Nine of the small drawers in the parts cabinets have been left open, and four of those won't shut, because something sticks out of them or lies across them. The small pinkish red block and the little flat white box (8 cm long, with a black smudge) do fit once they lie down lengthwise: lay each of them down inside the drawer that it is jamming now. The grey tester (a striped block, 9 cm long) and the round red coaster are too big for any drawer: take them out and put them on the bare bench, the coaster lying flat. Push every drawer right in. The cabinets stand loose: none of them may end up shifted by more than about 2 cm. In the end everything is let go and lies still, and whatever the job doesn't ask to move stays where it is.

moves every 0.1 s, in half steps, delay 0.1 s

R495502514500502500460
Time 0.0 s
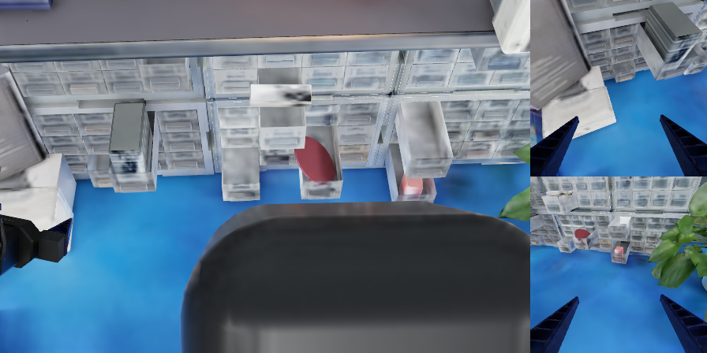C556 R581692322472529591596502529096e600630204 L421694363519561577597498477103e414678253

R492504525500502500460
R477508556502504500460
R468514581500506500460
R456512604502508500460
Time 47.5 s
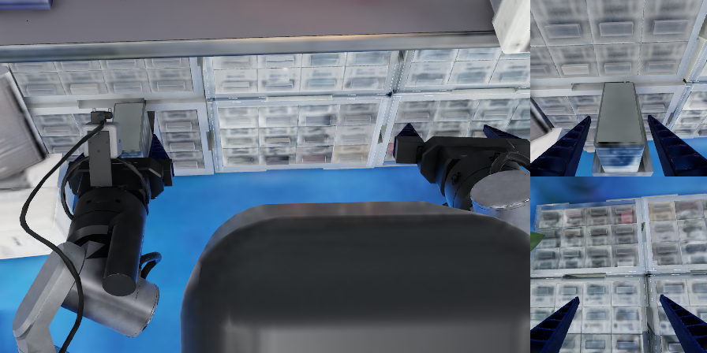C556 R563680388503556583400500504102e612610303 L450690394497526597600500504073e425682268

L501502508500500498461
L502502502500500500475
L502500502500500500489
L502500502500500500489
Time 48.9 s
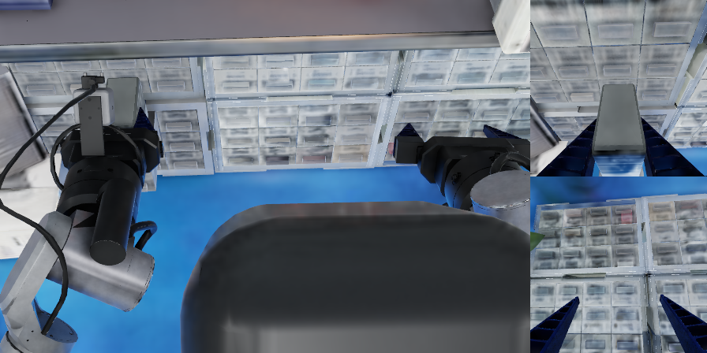C556 R563680388503556583400500504102e612610303 L451676394497526596600499504045e423680274

L500494500
L500496500
L500496502
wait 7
L501500486500502500490
L504500474500506500490
L511500445500514500490
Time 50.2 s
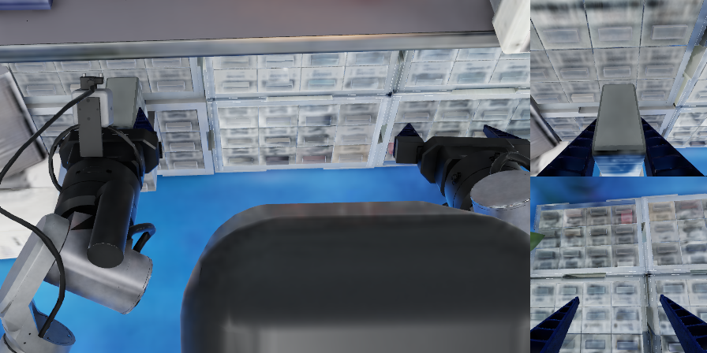C556 R563680388503556583400500504102e612610303 L451676392499526597600500502045e420679270

L516500419500518500490
L517502399500522500490
L522502392500526500490
L520514414498522500490
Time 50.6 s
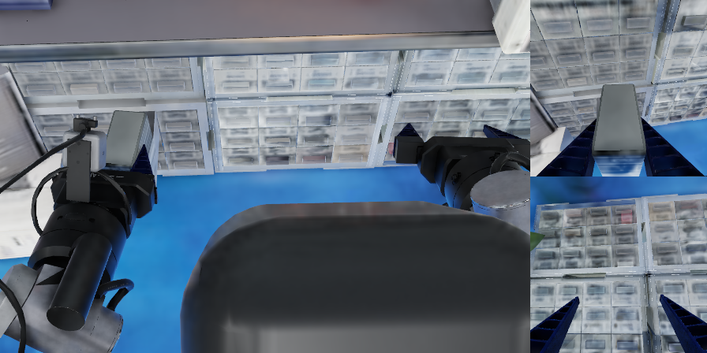C556 R563680388503556583400500504102e612610303 L456676371516526595599500483045e411676255

L520526438498518500490
L523548466500512500490e507500448
L528568483498510500490e528514462
L535596489496508498490
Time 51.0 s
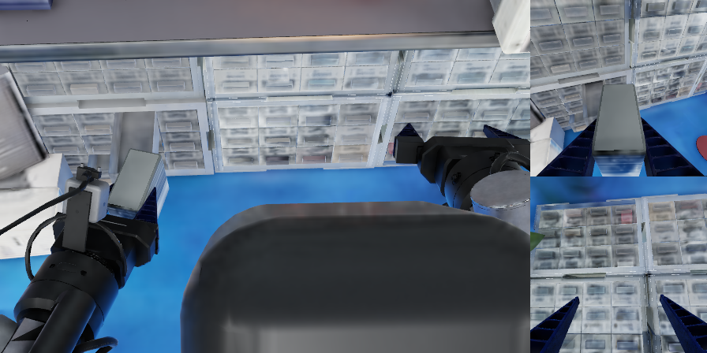C556 R563680388503556583400500504102e612610303 L460684365525525594597500474045e410675244

L541612492498506498490
L545624488496504500490
L545624488496504500490
L537612489
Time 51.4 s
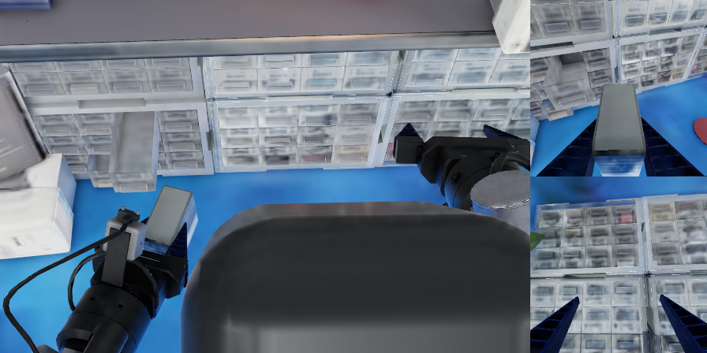C556 R563680388503556583400500504102e612610303 L470709364529525593595500470045e422681239

L529602491
L517570494
L505544494
L500520498500502500523
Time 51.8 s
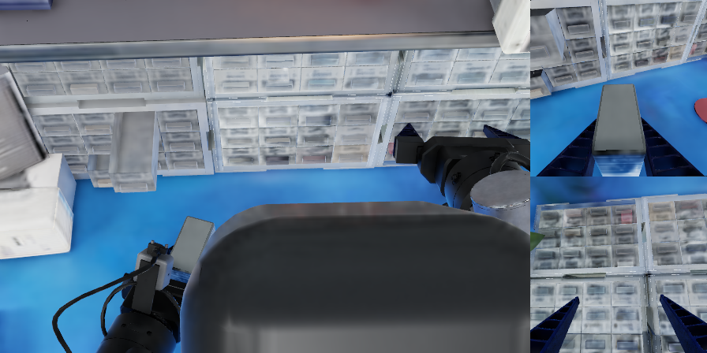C556 R563680388503556583400500504102e612610303 L473721363529526592595499470045e430683238

L500510498500502500523
L500504500498500500515
L500506498
L502504498
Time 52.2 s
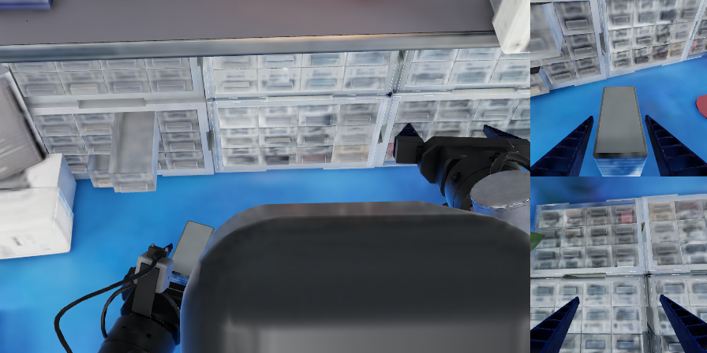C556 R563680388503556583400500504102e612610303 L472722363530526592595500469067e430683238

hold
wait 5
L500486500
L500472500
L496450504
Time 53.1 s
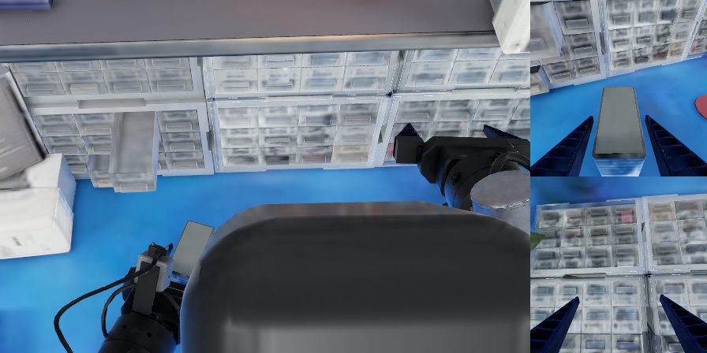C556 R563680388503556583400500504102e612610303 L473719363529526592595499470067e428683238

L489438505502498500500
L466440517502490500460
L443452529502484500460
L422456539502480502460
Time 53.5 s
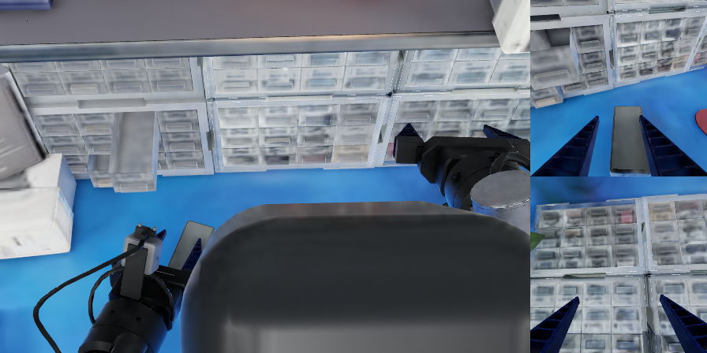C556 R563680388503556583400500504102e612610303 L464709367521527594598499478026e425682240

L414454544502478500467
L433464552502482500479
L457476556502488502500
L478488568
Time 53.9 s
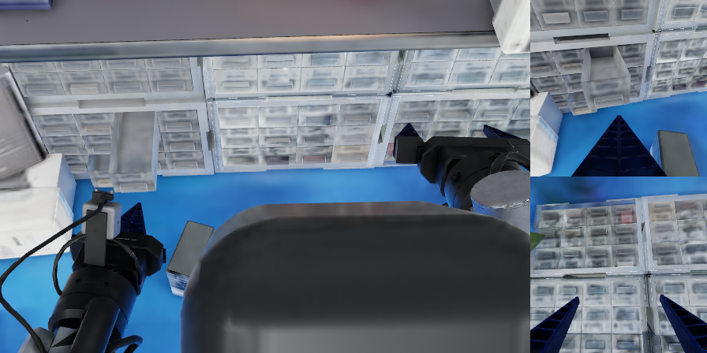C556 R563680388503556583400500504102e612610303 L453703377511526596599499489000e424683249

L489494577
L492496582
L492496582
L493498580
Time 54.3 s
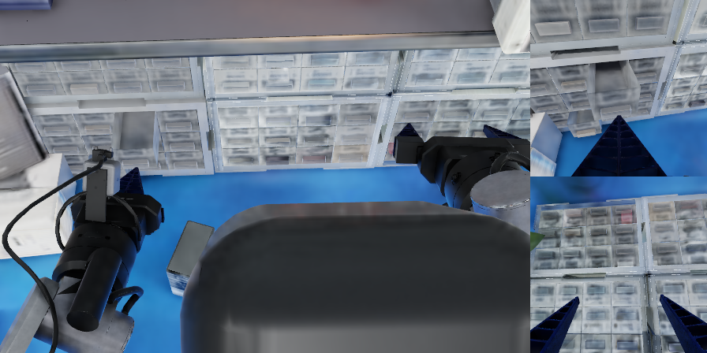C556 R563680388503556583400500504102e612610303 L452703391511526596599499489000e424683261

L493498580
L492496562
L494496542
L494498520
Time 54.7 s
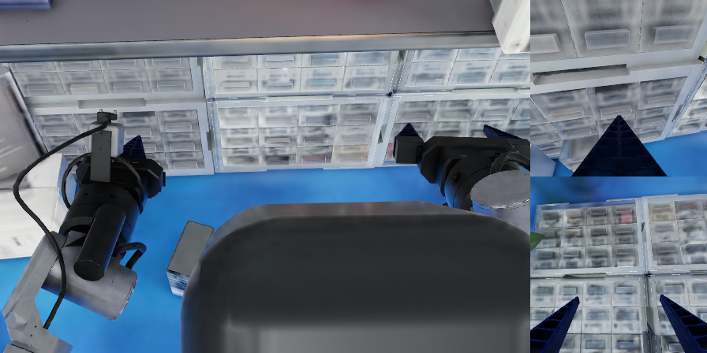C556 R563680388503556583400500504102e612610303 L451702404511526596599500489000e424681272

L497498508
L498498504
L498498504
L498498504
L498498504
L498498504
L498498504
L497500488
L496500474500500502500
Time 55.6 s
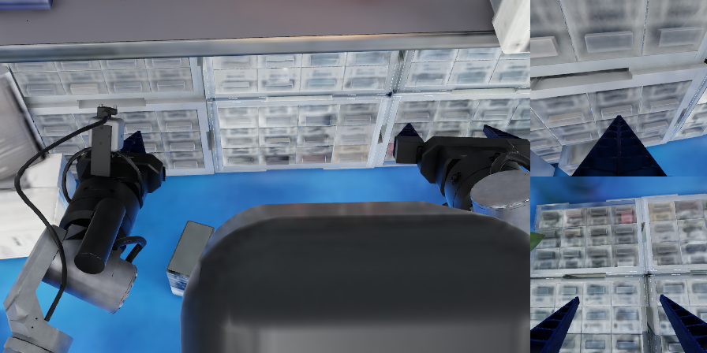C556 R563680388503556583400500504102e612610303 L451702404511526596599500489000e424681273

L489514469497502514500
L483522472494504526500
L476540478488506541500
L472550481487508553500
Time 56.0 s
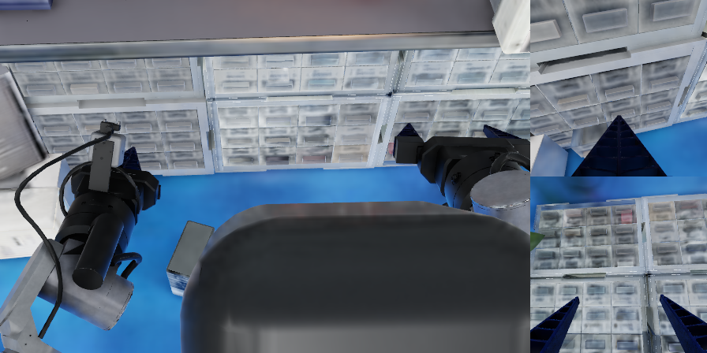C556 R563680388503556583400500504102e612610303 L448708398508533594598517486000e421680270

L467558483485508557500
L465562483482506559500
L465558485484506559500
L467558485485508557500
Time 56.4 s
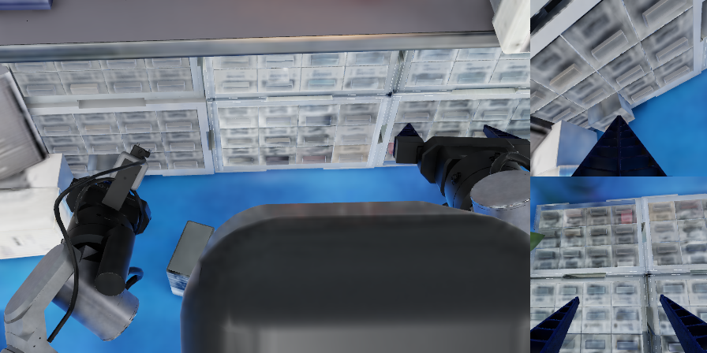C556 R563680388503556583400500504102e612610303 L440722393493546589578558476000e419678273

L472548493488506545500
L480534504491504531500
L489518533494502518500
L492506560497500508500
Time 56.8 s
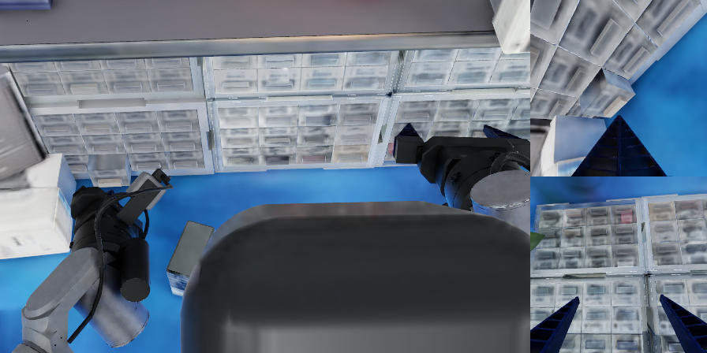C556 R563680388503556583400500504102e612610303 L436729395486549586564570470000e421677277

L497498558
L496498542
L498498522
L499498508
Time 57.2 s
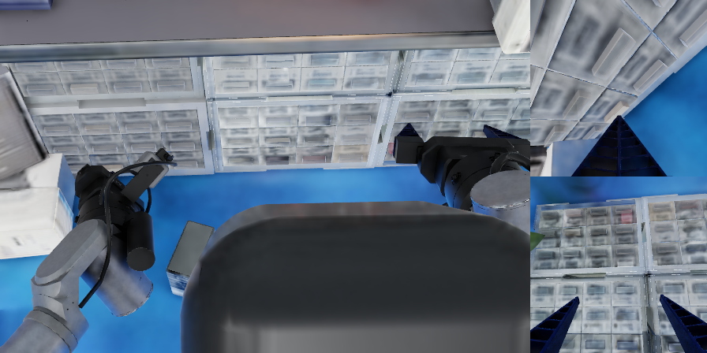C556 R563680388503556583400500504102e612610303 L435729403486549586564571470000e424676284

L500498504
L500498504
L500498504
L500498504
L500498504
L500498504
L499496490
L500494478
L499478450
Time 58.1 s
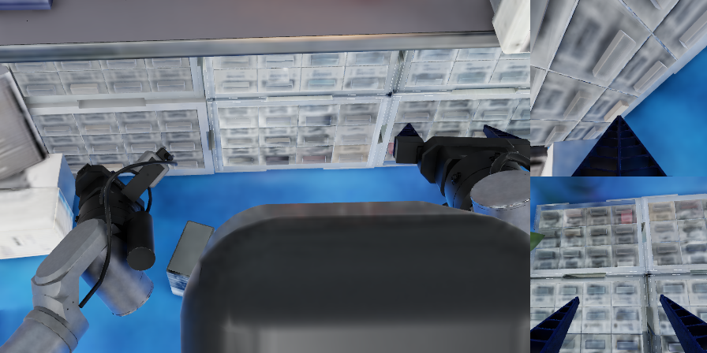C556 R563680388503556583400500504102e612610303 L436729401486549586564571470000e422676282

L500460432
L502436416502502500540
L502418410502502500540
L502420418502502500540
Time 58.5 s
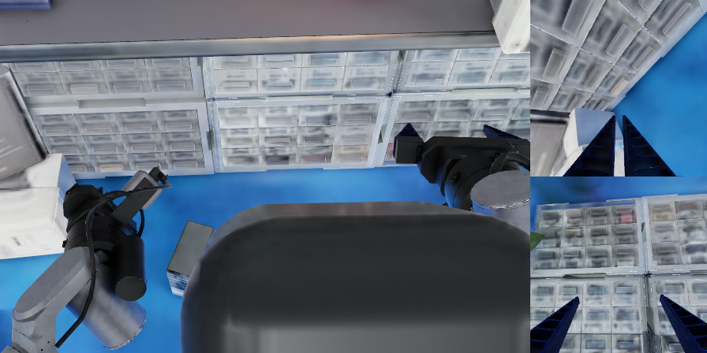C556 R563680388503556583400500504102e612610303 L435715382485549586563571470038e413675269

L505430428502502498540
L503452450500500498540
L501468470500500500540
L499482488502500500526
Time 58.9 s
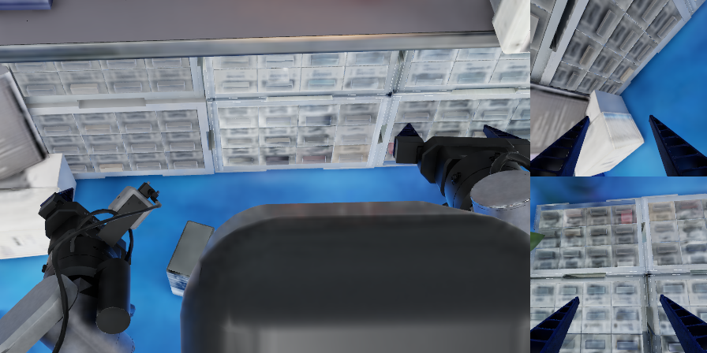C556 R563680388503556583400500504102e612610303 L436707373486549586564571470091e408674263

L498494498502500500511
L498496502
L498496502
L498496502
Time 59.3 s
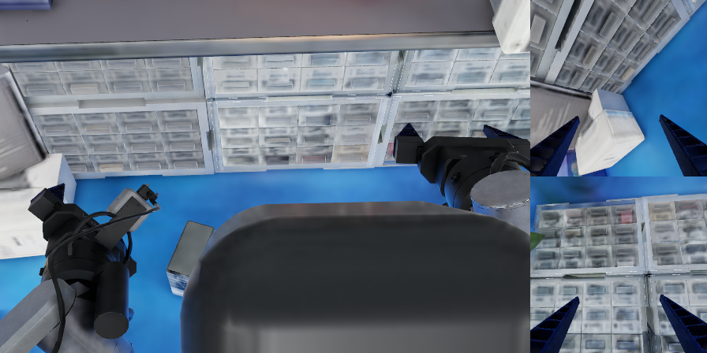C556 R563680388503556583400500504102e612610303 L436707372486549586564571470102e407673262

L498496502
hold
hold
hold
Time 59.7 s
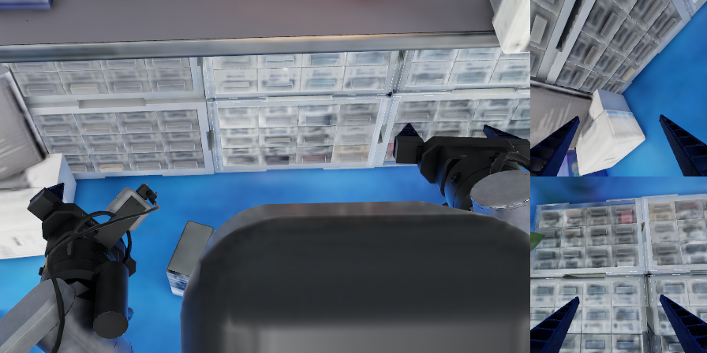C556 R563680388503556583400500504102e612610303 L435706373486549586564571470102e407673262

hold
hold
hold
hold
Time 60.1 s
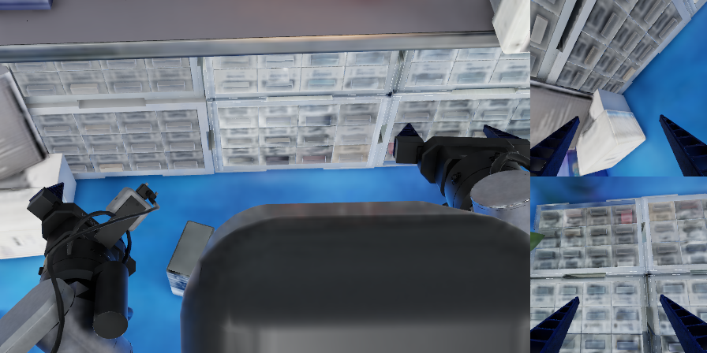C556 R563680388503556583400500504102e612610303 L435706373486549586564571470102e407673262

hold
hold
hold
hold
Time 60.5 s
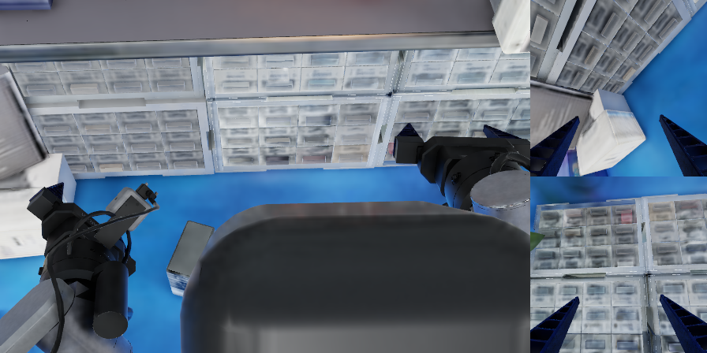C556 R563680388503556583400500504102e612610303 L435706373486549586564571470102e407673262

done
